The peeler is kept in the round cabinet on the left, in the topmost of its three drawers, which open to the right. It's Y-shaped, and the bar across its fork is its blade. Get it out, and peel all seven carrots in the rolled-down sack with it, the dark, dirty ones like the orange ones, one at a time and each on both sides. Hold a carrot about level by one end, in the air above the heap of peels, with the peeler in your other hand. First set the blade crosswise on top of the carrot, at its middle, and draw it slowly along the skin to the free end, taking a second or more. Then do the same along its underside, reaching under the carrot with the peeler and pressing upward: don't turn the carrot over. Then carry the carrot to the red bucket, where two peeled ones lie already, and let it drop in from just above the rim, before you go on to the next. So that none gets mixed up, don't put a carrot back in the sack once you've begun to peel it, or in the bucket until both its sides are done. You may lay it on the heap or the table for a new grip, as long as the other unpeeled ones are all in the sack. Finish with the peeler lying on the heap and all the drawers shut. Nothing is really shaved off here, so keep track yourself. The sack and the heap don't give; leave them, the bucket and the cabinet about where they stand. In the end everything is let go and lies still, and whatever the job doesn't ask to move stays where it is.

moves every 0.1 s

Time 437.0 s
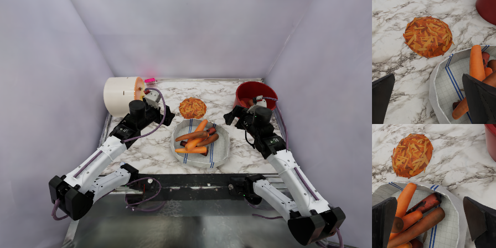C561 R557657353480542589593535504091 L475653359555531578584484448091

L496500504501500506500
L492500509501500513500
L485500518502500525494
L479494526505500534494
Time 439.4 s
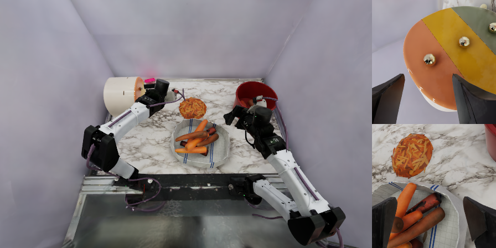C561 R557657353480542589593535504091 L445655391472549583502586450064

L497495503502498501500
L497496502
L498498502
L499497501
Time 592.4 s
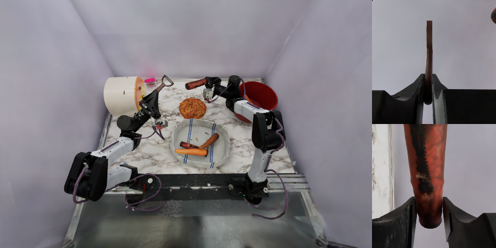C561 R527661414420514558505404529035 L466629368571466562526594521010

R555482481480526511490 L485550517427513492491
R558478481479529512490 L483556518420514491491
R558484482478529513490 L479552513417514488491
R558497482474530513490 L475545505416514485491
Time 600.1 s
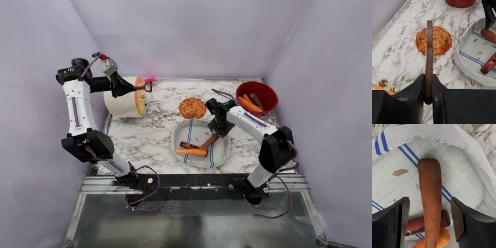C561 R542691346521596519570499429056 L441625370587526541542502409010

R501499498
hold
hold
hold
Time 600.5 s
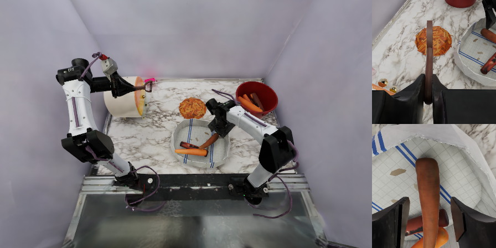C561 R543691345521596518570498429056 L441625370587526541542501409010

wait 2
R499511506505503505500
R498522511509506510500
R499533513510506510500
R495531520512505511500
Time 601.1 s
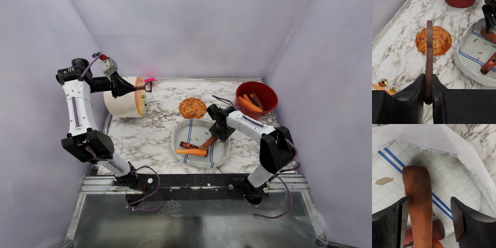C561 R545701343521596518569498428057 L441625370587526541542501409010

R491524526512504511500
R492523522509503509500
R492514518506502507500
R492508515505501506500
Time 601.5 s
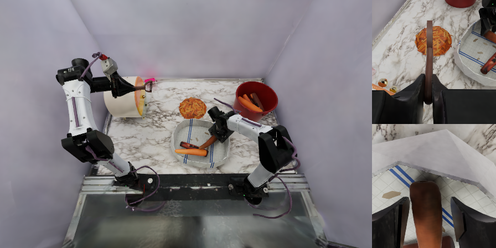C561 R544707347517596523567506426057 L441625370587526541542501409010

R493504512503501505500
R494502509503501505500
R495502507502501504500
R496502506501501504500
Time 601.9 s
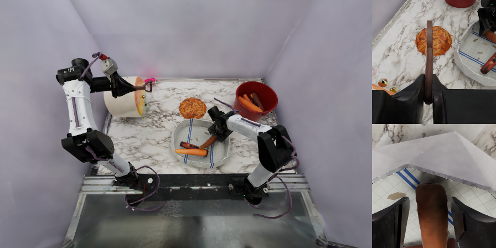C561 R543707348515596525567509426057 L441625370587526541542501409010

R497501505501501503500
R498501503
R499501502
hold
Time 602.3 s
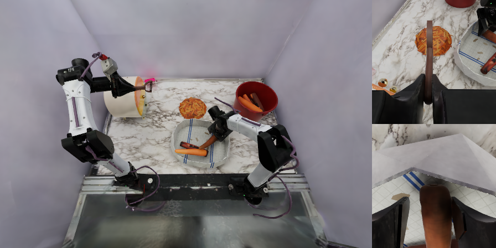C561 R543707349514596526566511426057 L441625370587526541542501409010

hold
hold
hold
R500500500500500500460
R500500500500500500460
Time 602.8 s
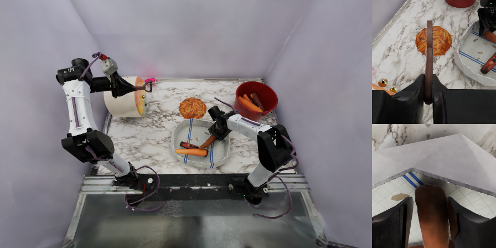C561 R543708349513596526566511426044 L441625370587526541542501409010

R500500500500500500460
R500499500500500500461
R500499500500500500460
R500499500500500500460
